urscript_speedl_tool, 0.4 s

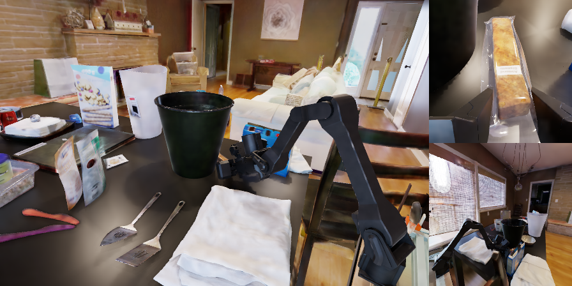R 88 456 805, -39 50 78, 90 0 44, 24. Camera 476, 2 41 91, 100 -4 0

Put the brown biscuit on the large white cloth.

speedl(in_tool([0.012, 0.056, -0.211, -0.02, -0.04, -0.01]), a=5)
rq_move(205)
